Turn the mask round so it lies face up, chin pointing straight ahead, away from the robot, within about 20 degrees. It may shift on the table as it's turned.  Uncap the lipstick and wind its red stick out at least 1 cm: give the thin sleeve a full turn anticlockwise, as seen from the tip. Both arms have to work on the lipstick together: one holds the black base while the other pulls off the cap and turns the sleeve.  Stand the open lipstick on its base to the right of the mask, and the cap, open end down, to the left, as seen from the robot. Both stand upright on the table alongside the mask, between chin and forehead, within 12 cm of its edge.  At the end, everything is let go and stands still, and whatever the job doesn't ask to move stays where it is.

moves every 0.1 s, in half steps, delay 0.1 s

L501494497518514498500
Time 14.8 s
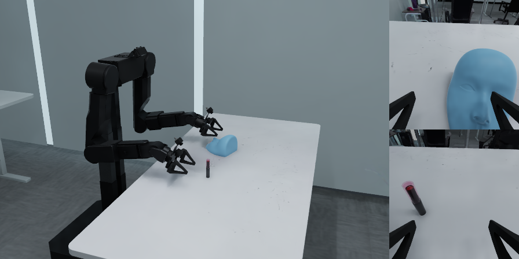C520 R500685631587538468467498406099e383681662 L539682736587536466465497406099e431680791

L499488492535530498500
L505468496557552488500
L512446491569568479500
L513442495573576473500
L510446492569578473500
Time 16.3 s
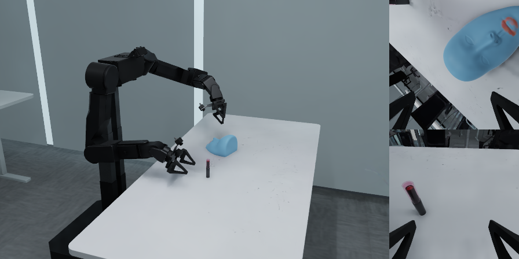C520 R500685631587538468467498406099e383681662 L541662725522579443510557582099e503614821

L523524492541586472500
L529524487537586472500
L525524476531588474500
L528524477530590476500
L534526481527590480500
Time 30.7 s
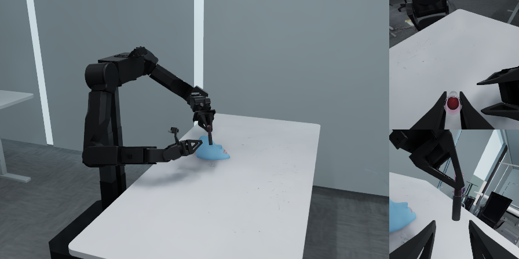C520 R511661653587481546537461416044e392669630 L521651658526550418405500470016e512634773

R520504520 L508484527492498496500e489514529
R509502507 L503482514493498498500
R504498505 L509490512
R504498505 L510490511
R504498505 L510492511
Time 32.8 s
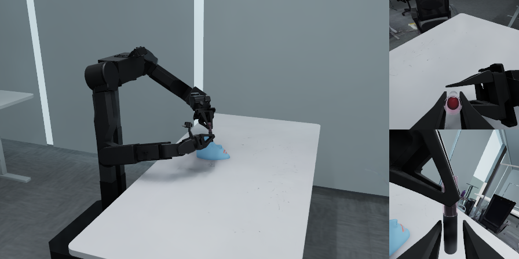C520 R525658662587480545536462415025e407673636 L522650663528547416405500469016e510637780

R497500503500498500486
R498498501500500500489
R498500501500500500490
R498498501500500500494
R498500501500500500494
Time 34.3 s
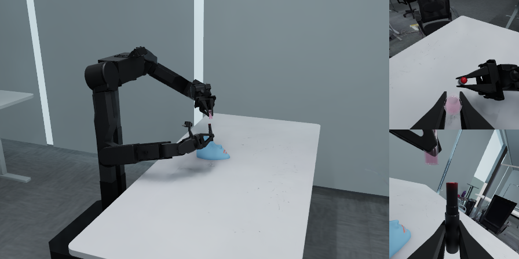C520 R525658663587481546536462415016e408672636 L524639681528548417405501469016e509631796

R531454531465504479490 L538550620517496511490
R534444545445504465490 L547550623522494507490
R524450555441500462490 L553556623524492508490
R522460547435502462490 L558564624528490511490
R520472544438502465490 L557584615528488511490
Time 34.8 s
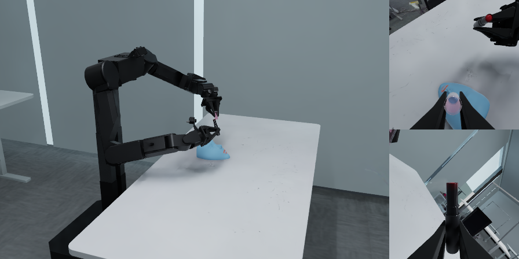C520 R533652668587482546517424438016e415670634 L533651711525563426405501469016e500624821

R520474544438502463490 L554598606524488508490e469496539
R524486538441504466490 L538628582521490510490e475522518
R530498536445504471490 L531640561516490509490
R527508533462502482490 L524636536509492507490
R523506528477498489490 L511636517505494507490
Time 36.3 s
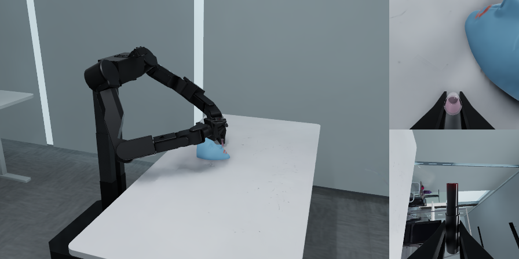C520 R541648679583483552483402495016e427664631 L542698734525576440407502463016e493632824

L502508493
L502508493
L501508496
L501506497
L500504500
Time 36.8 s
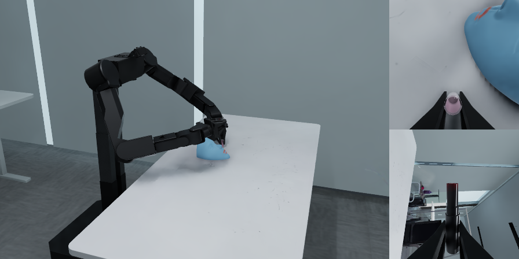C520 R541647679583483552483402495016e427664631 L542699733525576440407501462016e493633823

L500504500
L500504500
L500504500
L499504503
L499504503
L499504503
L499504503
L499504503
L499504503
L499504503503500501539
L499504503503500501539
L499498498498500501530
L499488492497502499510
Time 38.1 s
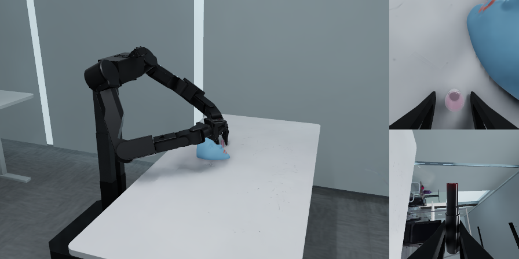C520 R541647679583483552483402495016e427664631 L543701734525578442408501462049e493634823

L498490494
L500490494
L501490496
L499492496
L497482499
L497472503
L498446507
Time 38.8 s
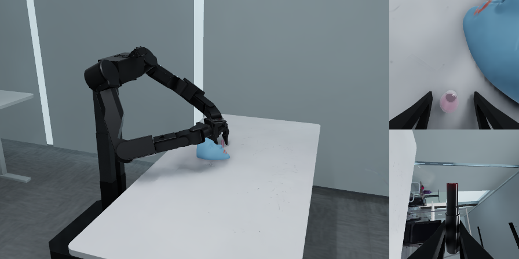C520 R541647679583483552483402495016e427664631 L541700732523577441407500463054e493633823

L505424519
L512382517496510484500
L507358506496522472500
L505356496493546447492
L499370492493566424492
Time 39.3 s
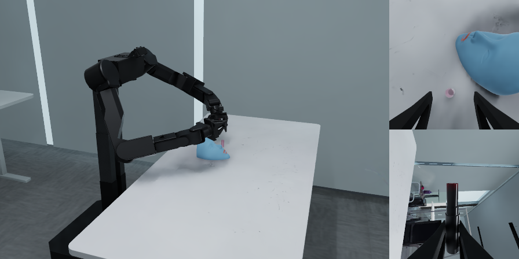C520 R541647679583483552483402495015e427664631 L540677732525573436403512477053e493624829

L497400492495560421484e487466528
L493412486493556417486e485482523
L483430470491552416491
L473448467494550415500
L467468457496542414500
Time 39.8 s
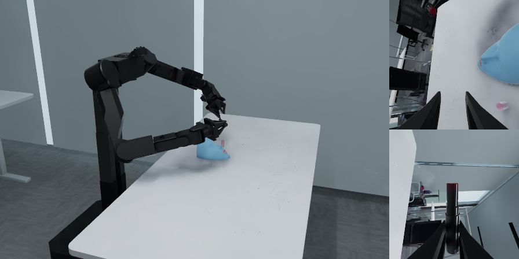C520 R541647679583483552483402495015e427664631 L539654726532545417445580522032e492619834

L467480450497536410500
L453502434498534413500
L455508418498528413500
L469508409500520417500
L490514408498512420500e526566425
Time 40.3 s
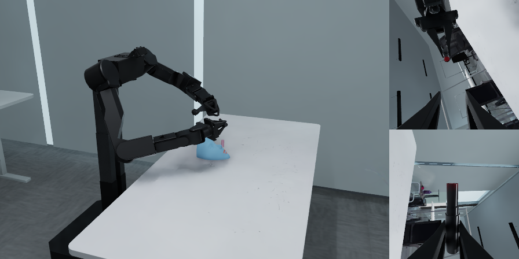C520 R541647679583482552483402495015e427664631 L531646710532513406539589525032e493626828

L511516426500504442500e522552432
L527518445500498470500
L525516480504496482500
L523512498503496497500
L509506501
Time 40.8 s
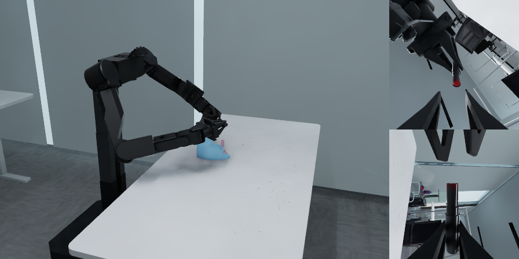C520 R541647679583482552483402495015e427664631 L531648696530500405571567522032e498635816

L509508501
L509508501
L509508501
L507504502
hold
hold
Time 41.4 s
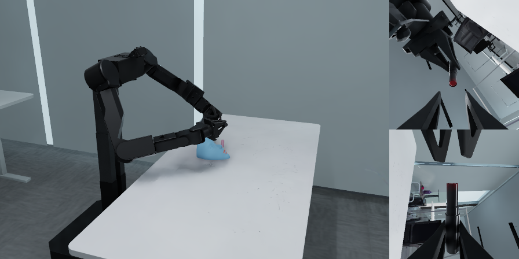C520 R541647679583482552483402495015e427664631 L533648696531500405571567523032e498635815

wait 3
L505500483
L510500469
L510498458
L510500458
L512502468
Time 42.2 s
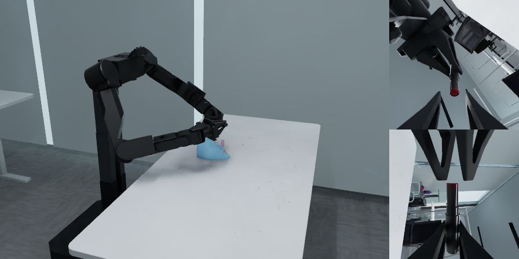C520 R541647679583482552483402495015e427664631 L534648690530499405571567522032e500637810

L510502475
L507502491500498500495
L501504497501498502495
L498502501501500502492
L496500499500502500492
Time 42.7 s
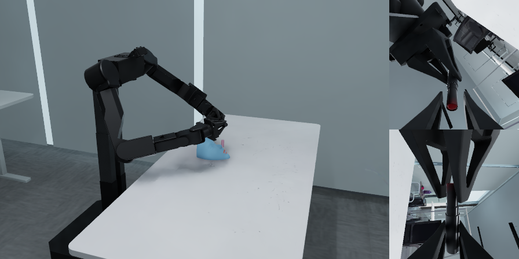C520 R541647679583482552483402495015e427664631 L536648686531500405571567523026e502638806

L498500501500500500492
L498500501500500500492
L498500501500500500492
L498500501500500500494
L498500501500500500495
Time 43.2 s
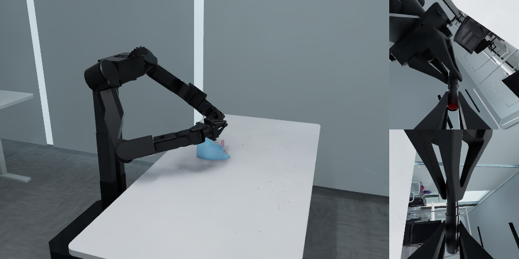C520 R541647679583483552483402495015e427664631 L536648686531500405571567523012e502638806

L498500501500500500495
L500500500500500500495
L500500500490500536506
L500500500477500572500
L498500501469500590500
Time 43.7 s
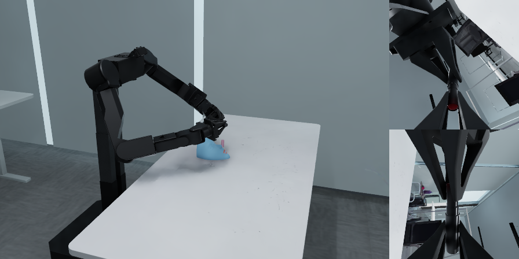C520 R541648679584483552483402495015e427664631 L536648686530501405557580519011e501639806

L498498501465498602500
L500498500466498604500
L500498500464498605500
L500498500464498605500
L500498500464498605500
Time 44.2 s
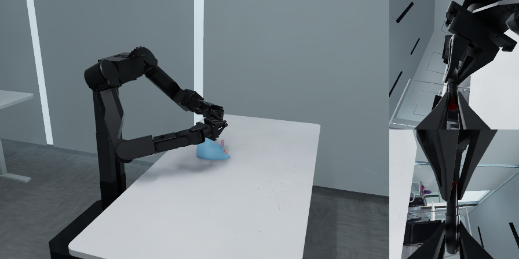C520 R541648679583483552483402495015e427664631 L536648686530501405462592489011e494648804

L502498499465498602500
R501504497 L502500499464498605500e455556470
R501504497 L504500499464496607500e451558465
R501504497 L504502499463496607500
L504502501464496605500
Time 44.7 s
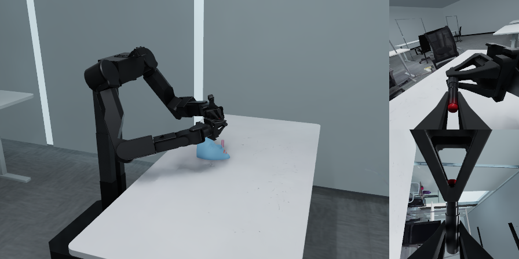C520 R541647679583482553482402495015e427664631 L536648686531501405405508470012e484660799

L504504499464498607500
L502502499470498592500
L502500499475496577500
L501498502483498542521e468526471
L501498502495498508521e482514485
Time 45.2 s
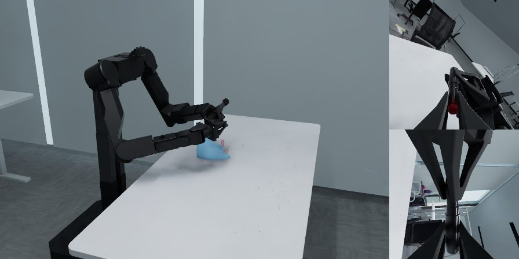C520 R542648678584483552483402495015e427664631 L536649686530502405433429477015e475669790

L506500504499496503513
L507500506
L504500505
L504500505
hold
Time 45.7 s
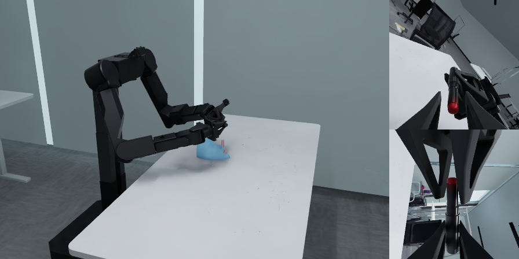C520 R542648678584483552483402495015e427664631 L536649686531501405435428478031e473670789

L501498502510500464500
L500498500521500430500
L501510502532502414500
L512514509539500398500
L509512507539500396500
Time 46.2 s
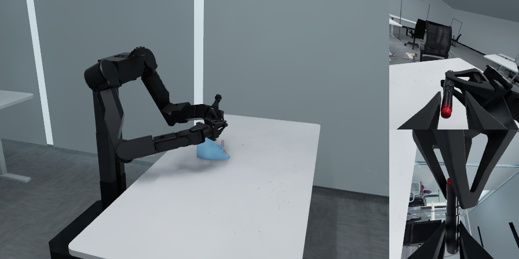C520 R542648679584483552483402495016e427664631 L535647685532498405407479469031e477667793

L507510506538500399500
L501508504539502398500
L497498503539504396500
L494488502536504393500
L492492503536504393500e530464523
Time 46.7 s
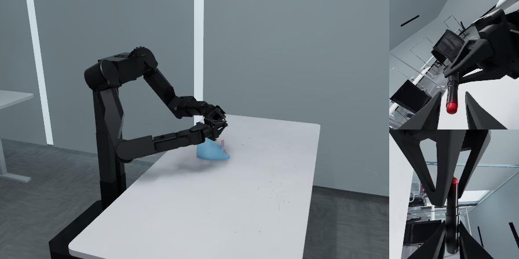C520 R542648679584483552483402495016e427664631 L537649686533500406439576478031e487657800

L491500503537504397500e527464520
L492502503536504400500
L495502504537504397500
L498504507539502396500
L503512508534500413500
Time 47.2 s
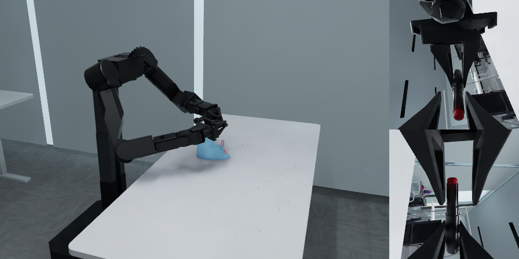C520 R542648679584483552483402495016e427664631 L535647685531498405536593510031e494649803

L508512510528500426500
L512510510517498460500
L512508510506498493500
L512508510
L512510510
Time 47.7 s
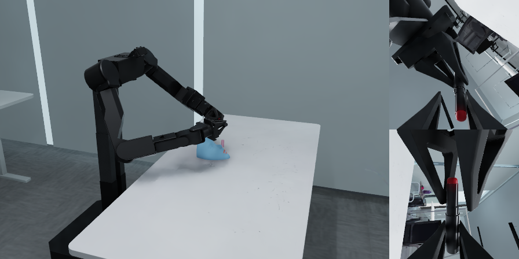C520 R541647679583482552483402495016e427664631 L534647684530498404571567521031e498643805

L512510510
L512510510
L510506509
L507502506
hold
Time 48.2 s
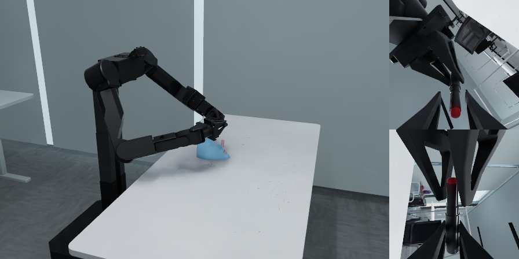C520 R541647679583482552483402495016e427664631 L535648685530500405571566522031e498643805

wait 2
L503502501500500500495
L501502502500500500495
L500502500503500501492
L500500500500500500492
L496496499499500498492
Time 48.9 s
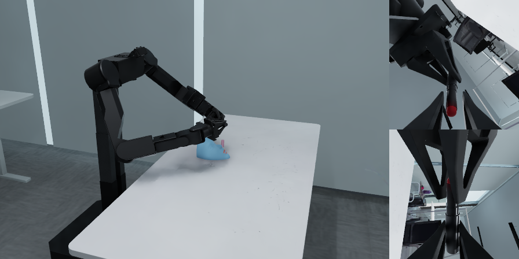C520 R541647679583482552483402495016e427664631 L536649686531500405571567523022e499642806

L497500499500500500492
L496498499500502500493
L497500499500500500494
L500498500500500500495
L497500499500500500495
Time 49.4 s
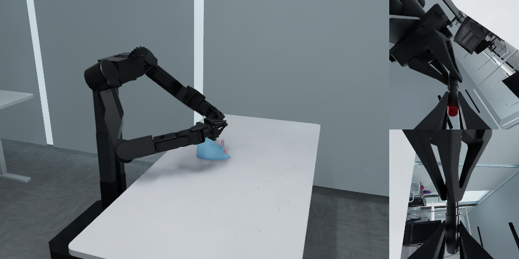C520 R541647679583482552483402495016e427664631 L536648686531500405571567523012e498642806

L500498500500500500495
L497500499488500536506
L500498500477500570500
L499498498470498588500
L501496496465498602500
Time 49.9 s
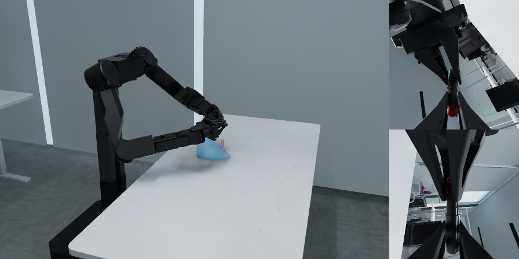C520 R541648679583483553483402495016e428664632 L535649687530501405542590514011e496645806

L501496496464498605500
L501496496463498603500
L501496496463496603500
L503498497464496605500
L505498496464498605500
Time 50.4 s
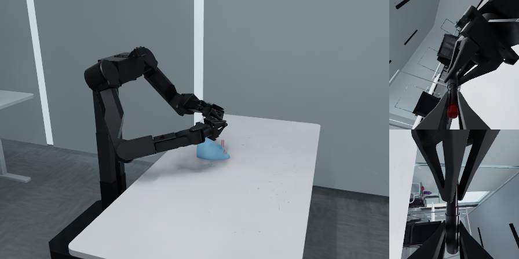C520 R541648680583483553483402495016e428664632 L535648687530501405445582483011e488655802

L505500496464498607500
L505502496464496605500
L505504496464496605500
L505506496464496607500
L505506496464496607500e438552435
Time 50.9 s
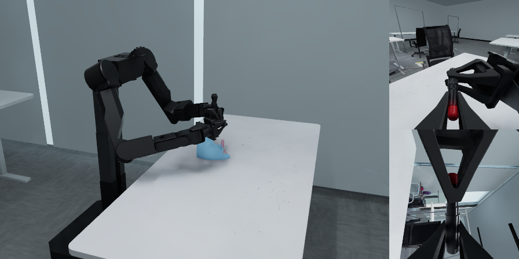C520 R541647679583482553482402495016e428664632 L536648687530501405405488470011e478666794

L502506495469496595500e440546435
L501502497472496581500
R499496503 L498500501483498542500
R499496503 L498498501495498508500
R499496503
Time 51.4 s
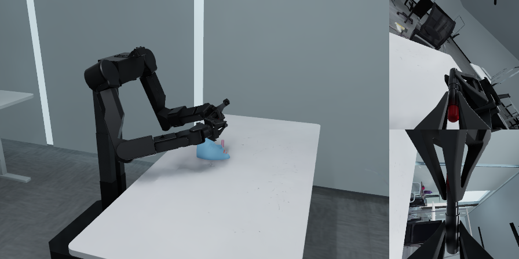C520 R542648679583483552483402495016e427664632 L536649686531501405435428478011e469674783

R499496503
R499498503
hold
hold
hold
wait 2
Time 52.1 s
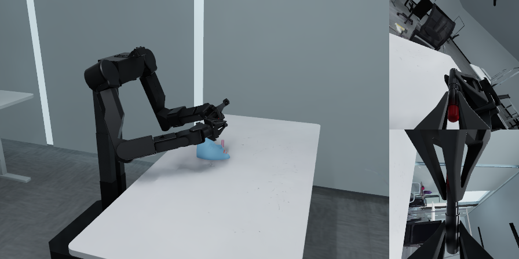C520 R541648679583483552483402495015e427664632 L536648686531500405435427478011e468674783

hold
R501500502500498500531
R501500502500500500531
R500502500499500503523
hold
hold
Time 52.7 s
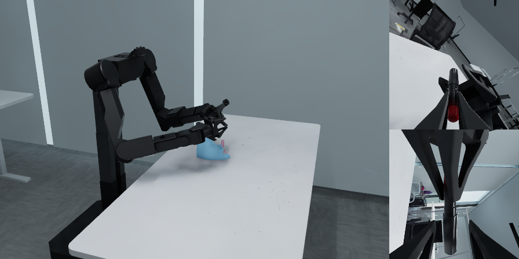C520 R541648679583483553483402495044e427664631 L536649686531501405435427478011e468674783

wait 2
R488502491
R475504484
R445512465
R423526445
R403536431526502529500 L490514489513500495500
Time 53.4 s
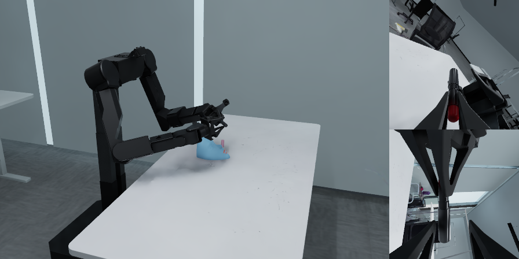C520 R535647676583482553482402494044e421664628 L536649686531501405435427478011e468674783

R394530426550504554500 L478528480527500488500
R387520424554506555500 L459530468547510483500
R389518419558510553500 L452534468565514479500
R398528412557516556500 L464518477571518478500
R401534409559518555500 L472514487572520482500
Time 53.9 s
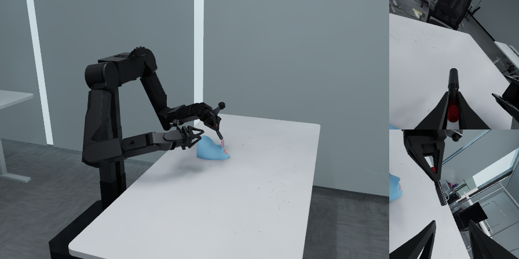C520 R510656657589500545528421445044e392662620 L530660681529537412428448454011e474671781

R409534408556520550500 L481512488571524485500
R414538410551524547500 L481520490572526493500
R435534432536520536500 L492528495574528494500
R453528453523514523500 L496540495575528500500
R477516477513506512500 L497550492573532503500
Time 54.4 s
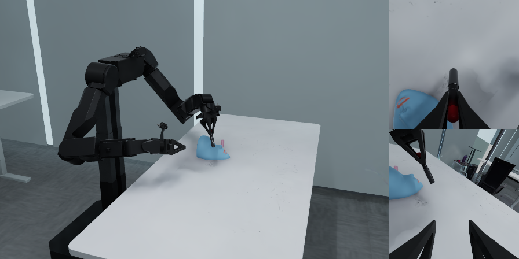C520 R491663639592517535538470413044e370657619 L524664679516584448413487452011e496654773

R488514485500502506500 L490554484570536506500e615326443
R495512491 L505570502569540502500e589336435
R495512491 L526586518566538499500
R495512491 L517592517539514507500
R497512491 L506574504515502501500
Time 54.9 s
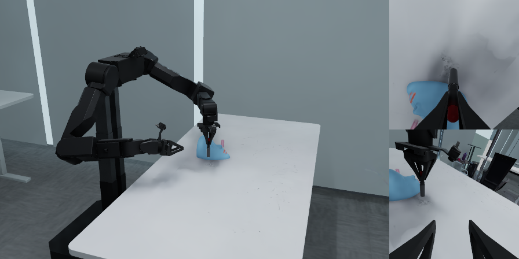C520 R489663637592518534538474411044e368656619 L520677675501600496402500482011e515624758

R495510493 L504546511e506482493
R496506495 L507540514504496501500e510470492
L517522517507498495500
L519512512
L513512512e506480500
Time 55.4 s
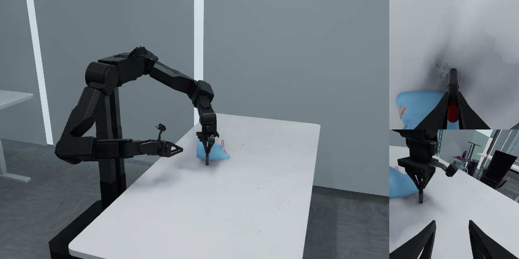C520 R488664636592520534538475411044e368655619 L519686675500600499401500484011e515621753

L511510513e506480500
L514506516506500498500
L509508514
L511510513
L507508508
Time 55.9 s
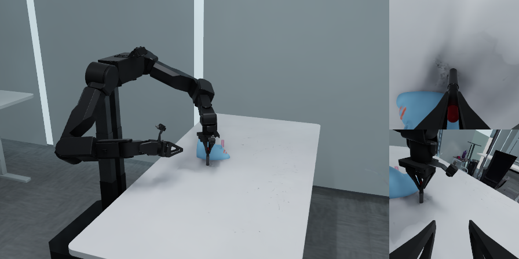C520 R488664636592520534538475411044e368655619 L520686675500600499401500483011e516619752

L505504507
L505504507
L505506507
L503506508
L502504506
L502504506
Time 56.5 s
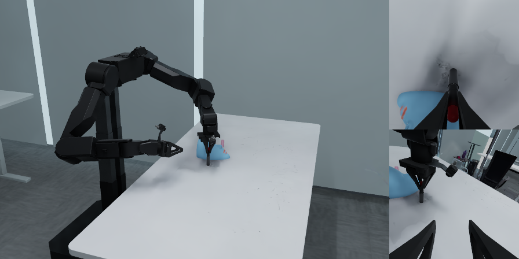C520 R488664636592520534538475411044e368655619 L520687675500600499401500483011e516619752

L502504506
L502504506
L502504506
L502504506
L501502504
L501504504
L501504504
L501502504
L501502504
L501504504500498500540
L501504504500500500540
L499496496500500500531
L493490488497502499512
L493490486
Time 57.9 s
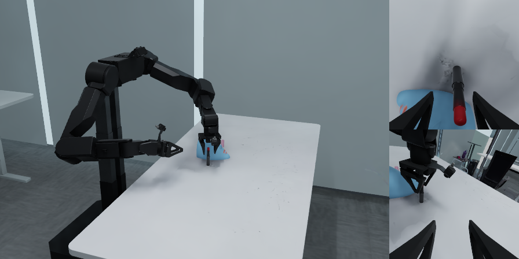C520 R488664636592520534538475411044e368655619 L521688677500600501402500482052e516619753

L494492489
L495492491
L493494494
L493482492
L493470494
L500444494
L502424495e519428499
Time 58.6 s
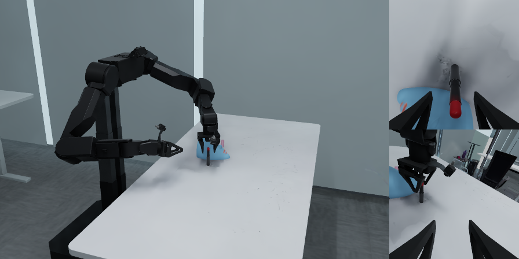C520 R488664636592520534538475411044e368655619 L520685677500600502402500482054e517617755

L503402514474492493500e528424558
L519392551459484476500
L500422594454484485500
L482444596454488489500
L471468572466494495500
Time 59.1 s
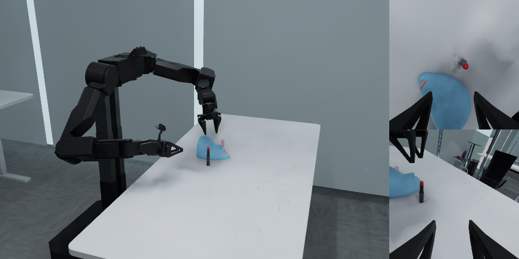C520 R488664636592520534538475411044e368655619 L523663685512595473405503468054e521607773

L477480553478498497500
L492484520489498498500
L495492508
L504498505
L504498505
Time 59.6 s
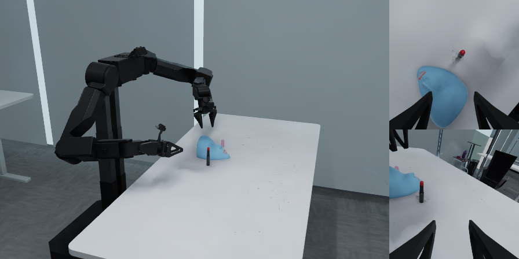C520 R488664636592520534538475411044e368655619 L519660693514591460406500466054e518610789

L504498505
L504498505
L502500506
L502502506
L501502504
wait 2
